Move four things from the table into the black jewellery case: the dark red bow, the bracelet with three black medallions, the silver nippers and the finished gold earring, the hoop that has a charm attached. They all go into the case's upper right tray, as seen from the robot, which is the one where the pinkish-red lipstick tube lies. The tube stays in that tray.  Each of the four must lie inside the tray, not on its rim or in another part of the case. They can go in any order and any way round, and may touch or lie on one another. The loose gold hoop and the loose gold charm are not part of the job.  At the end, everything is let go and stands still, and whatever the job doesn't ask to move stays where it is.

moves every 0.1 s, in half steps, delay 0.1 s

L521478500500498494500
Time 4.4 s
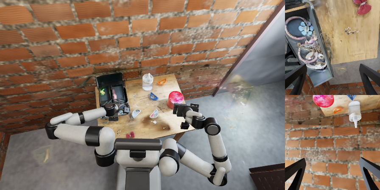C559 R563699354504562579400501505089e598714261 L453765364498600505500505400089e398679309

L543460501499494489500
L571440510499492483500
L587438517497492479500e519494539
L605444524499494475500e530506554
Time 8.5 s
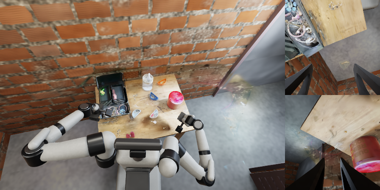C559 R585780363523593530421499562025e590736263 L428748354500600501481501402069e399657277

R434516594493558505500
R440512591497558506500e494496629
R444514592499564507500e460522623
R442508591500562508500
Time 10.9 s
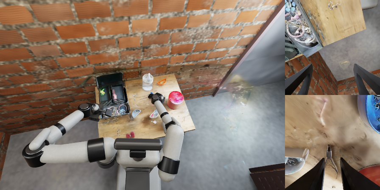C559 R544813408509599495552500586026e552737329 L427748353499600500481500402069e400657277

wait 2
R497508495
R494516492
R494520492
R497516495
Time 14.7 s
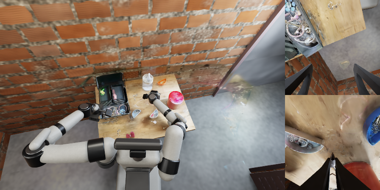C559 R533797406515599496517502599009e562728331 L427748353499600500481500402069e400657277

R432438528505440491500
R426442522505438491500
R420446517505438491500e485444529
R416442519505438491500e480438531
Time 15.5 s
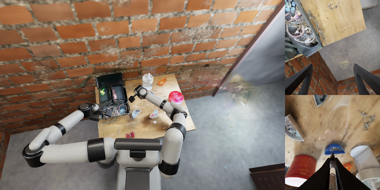C559 R503776412521596517435501576009e557710341 L427748353499600500481500402069e400657277

R415448520510438495500e463448520
R415446523510440495500
R409456520510438498500
R406462521511438499500
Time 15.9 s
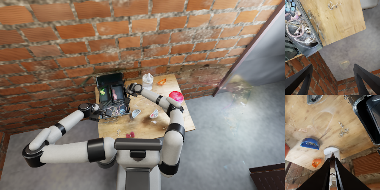C559 R486768414515595529409502541009e550702344 L427748353499600500481500402069e400657277

R405472519511440499500
R400480518510440501500
R399502517509440502500
R402518514507444501500
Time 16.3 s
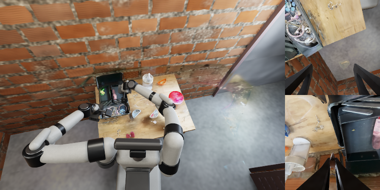C559 R468765418500592538400501499009e536698346 L427748353499600500481500402069e400657277

R425550505503468500500
R439572496500490503500e410524486
R463574491e440532486
R482566487
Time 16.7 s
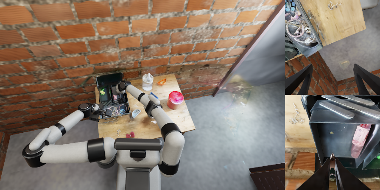C559 R455774421493591542402502480009e519698345 L427748353499600500481500402069e400657277

R493544493
R495532493
R491516492499498501514
R496508496499498501512
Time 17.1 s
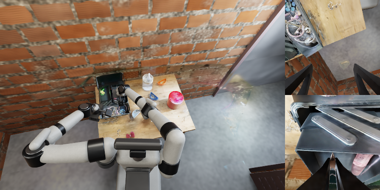C559 R455782420493591541402502480010e514701344 L427748353499600500481500402069e400657277

R497504497499500501508
R500506494
R500506494
R501504499
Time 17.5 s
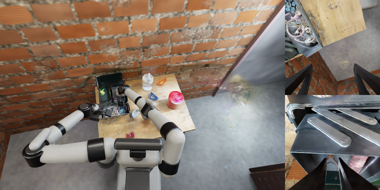C559 R454782420492591541402501479020e513702344 L427748353499600500481500402069e400657277

R504504498
R498502496
hold
hold
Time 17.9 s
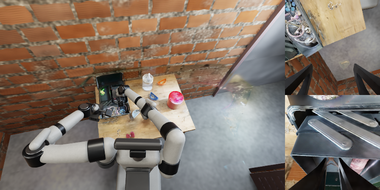C559 R454783420492591540402501479020e513702344 L427748353499600500481500402069e400657277

hold
R500470500 L511524499501518501479
R500438500 L525550496500536503479
R517396505504502498540 L539576489500552503489
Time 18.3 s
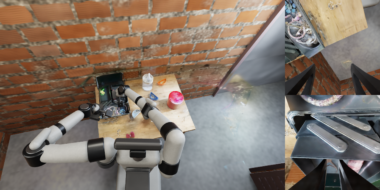C559 R453781418491592538402499479020e516700344 L429750354499600501473501404053e400658279

R536376502504504498540 L543586488500558503500
R574392483505508497537 L545588489500558503500
R604410478507516495517e652488502 L546586490500558503500
R627444458504518496507e658500486 L549586487500560503500
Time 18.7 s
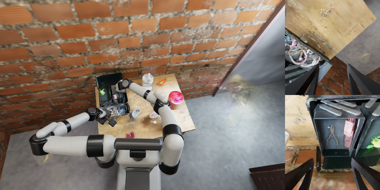C559 R459758414491591541402499481065e534693346 L436767353496600504438501421047e399663289

R633466453501520499500 L547588486500560503500
R637480446500518497500 L547588486501560501500
R636474445503518497500 L549588487501560501500
R632466446504518498500e621478437 L546588488501560501500
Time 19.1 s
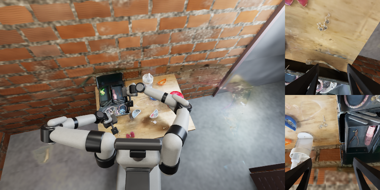C559 R482750403496590543400499492069e563691340 L444783351496600508412500453047e400671303

R629468444503518497500e611478428 L543590488501560499500
R629474444501520499500 L536592487501558499500
R629474441501518499500 L530592487500556500500
R627472439501518499500 L523578489500534500500
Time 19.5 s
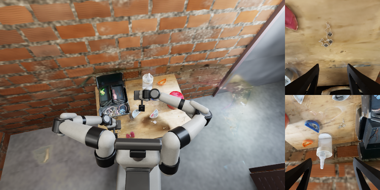C559 R506743392501589546400500503069e584684326 L451801351498599511400499493047e404682315

R626470438501518499500 L516564491499512499500
R626466441503518497500e554430377 L510548492
R626466441503518497500e537424369 L504538498
R623466441501518499500 L506518500
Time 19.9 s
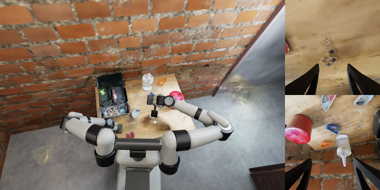C559 R530737379507588546401500514069e596671303 L452813348499600510400499503047e407691320

R626468438501518499500 L507506504
R623466435503516497500 L506500505
R623466435503516497500 L506500505
R621462440505518497500 L504500504
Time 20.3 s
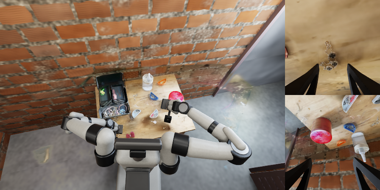C559 R553731367512588546403500525069e596657276 L452815348499600510400499503047e408692321

R620462438505518497500 L503500503
R600468445503514497500
R585472456501512499500
R550484478501508499500e487510461
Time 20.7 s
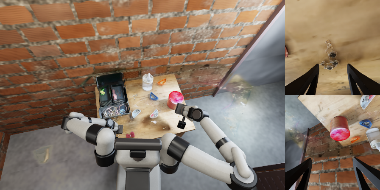C559 R574725356517587547406500534069e587650255 L453815348499599510400499503047e408693321

R521494492e499514483
R496494504
R497494506
hold
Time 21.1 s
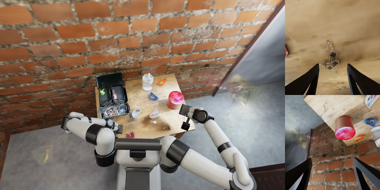C559 R578724354518587546407500537069e586651251 L453815349500599510400499503047e408693321

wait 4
L504504501
L510508504
L509512502
L501514501
L497512500
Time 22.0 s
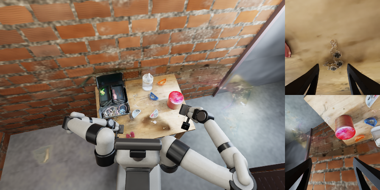C559 R578724354519587546407500537069e586651251 L454816349500599510400500503047e408694322

L500508500
L501506501
L500506500
hold
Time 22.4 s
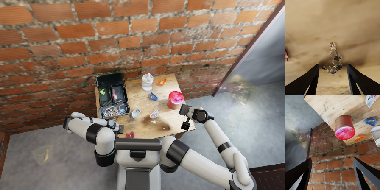C559 R578724354518587546407500537069e586651251 L454818349500599510400500503047e409695322

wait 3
L500502500500500500494
L500502500500500500494
L497502500501500501489
L494502500500500503489
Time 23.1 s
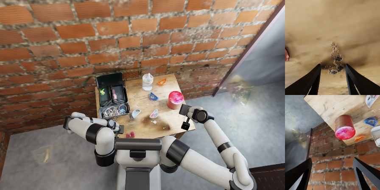C559 R578724354519587546407500537069e586651251 L455818349501599510400500503040e409696322

L496502499500500500489
L496502499499500501489
L496502499499500501494
L496502499499498501494
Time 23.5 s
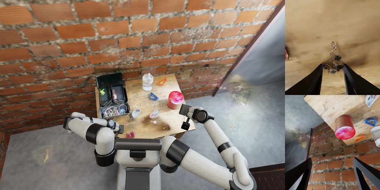C559 R578724354519587546407500537069e586651251 L455818349501599511400500503035e409696322

L496492499500498500494
L496482499501500501505
L499464499
L500448503
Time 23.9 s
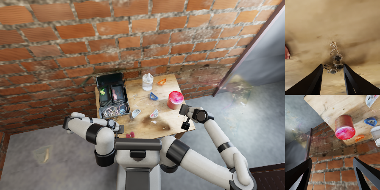C559 R578724354519587546407500537069e586651251 L455816349501599511400500503035e408695322

L497464503
L496486499
L495498493
L497500492
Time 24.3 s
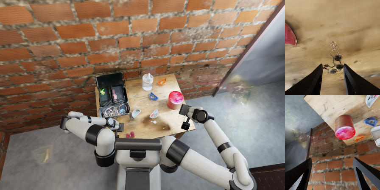C559 R578724354519587546407500537069e586651251 L455810351501599513400500503035e407690321

L498498493
L498498493
L497500495
hold
hold
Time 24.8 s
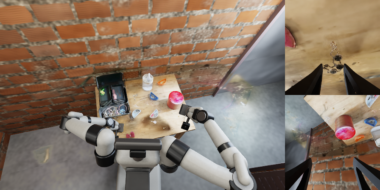C559 R578724354519587546407500537069e586651251 L455811350500599512400500503035e407689320

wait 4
L500462506500498500500
L500426508500496500500
L498392536506494500500
L492380554507490501500
L494374567509490502500
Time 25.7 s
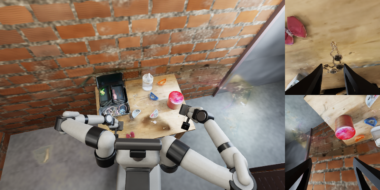C559 R578724354519587546407500537069e586651251 L455796350500599510400500500035e405680316

L495374574510490501500
L494384578508490500500
L493392585507490501500
L494418608509492502500
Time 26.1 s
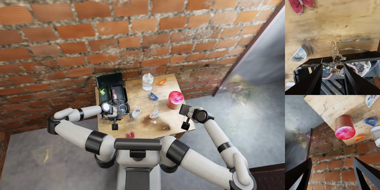C559 R578724354519587546407500537069e586651251 L455773363499599513400500493035e405668312

L494444624509492502500
L500476629506492500500
L504496627503492500500
L504508627503492500500
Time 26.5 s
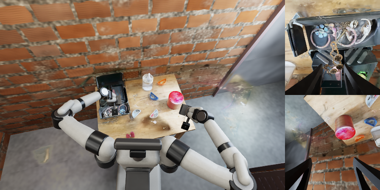C559 R578724354519587546407500537069e586651251 L452762389496598519401499486035e410668319

L509508624501492499500
L511520623503494500500
L509534621503494500500
L514566580
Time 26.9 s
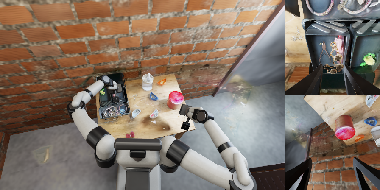C559 R578724354519587546407500537069e586651251 L450763415494598521402498479035e420678334

L521586546
L519582515
L516564503
L513538501
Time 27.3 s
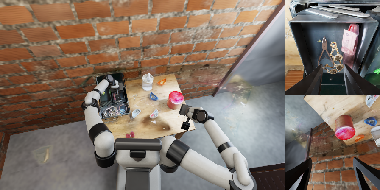C559 R578724354519587546407500537069e586651251 L451777423494598520402498479035e432689342

L506524505
L506512505501500499514
L506506503501500499512
L504502504501500499508
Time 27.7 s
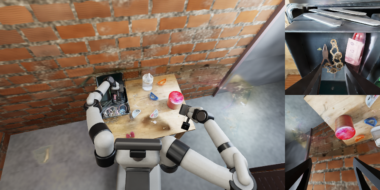C559 R578724354519587546407500537069e586651251 L451781423494598520402498479042e433692343

L502500504
L504500504
L504500504
L503500503
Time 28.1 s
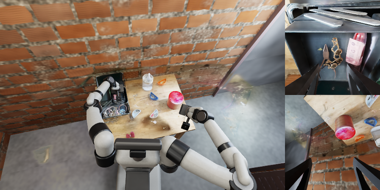C559 R578724354519587546407500537069e586651251 L451781423494598520402498479046e433692343

hold
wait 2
L503472500
L504442498
L533422481501498501494
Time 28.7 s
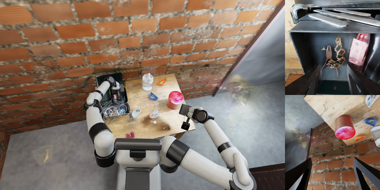C559 R578724354519587546407500537069e586651251 L453779423496598520402500479046e432691343

L552422463501496501494
L579470442496492502495
L590508433494486500500
L596536423492484500500
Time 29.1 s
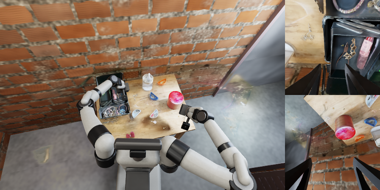C559 R578724354519587546407500537069e586651251 L467769416496598520403501474039e427683339

L599540423492486500500
L597538428492486500500
L605540422491486498500
L610540419491488498500
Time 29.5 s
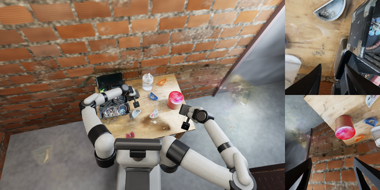C559 R578724354519587546407500537069e586651251 L486776403494599516407501462039e430686340

L606542418491488498500
L608542419491486498500
L610542416489486498500
L610540416490488496500
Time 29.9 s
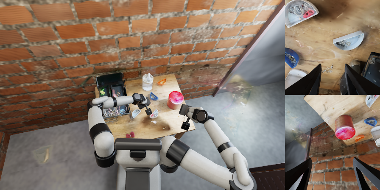C559 R578724354519587546407500537069e586651251 L507784389495599511412501452039e438694343

L610540416490488496500
L607540416491488498500
L607540416491488498500
L606544418491488498500
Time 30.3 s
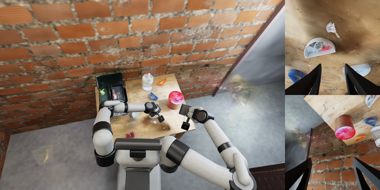C559 R578724354519587546407500537069e586651251 L529791375497600506418501442039e452705345

L608546419491488498500
L591560429493488496500
L577572438493490496500
L547570459496494499500
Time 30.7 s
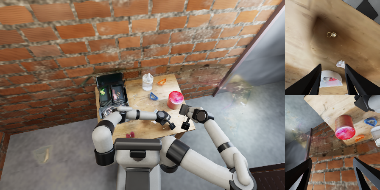C559 R578724354519587546407500537069e586651251 L548802362499600501424500435039e468716341

L521564476
L509546490
L504534493
L504518490
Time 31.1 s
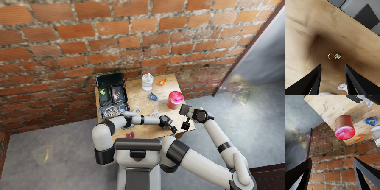C559 R578724354519587546407500537069e586651251 L552814359499600500427499432039e475723337

L503506494
L501500496
hold
hold
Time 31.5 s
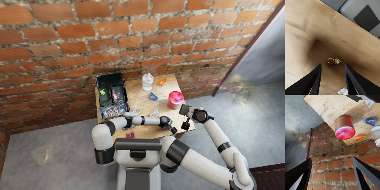C559 R578724354519587546407500537069e586651251 L552815358499600500426499432039e476724336

hold
L500504494
L501508493
L503510494
L501512496
L501512496
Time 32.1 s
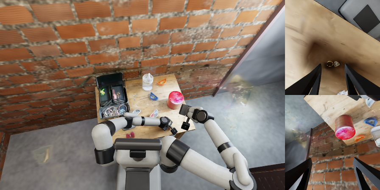C559 R578724354519587546407500537069e586651251 L552816357499600500426499433039e477725335

L501508499
L503506497
L503506497
L503506497
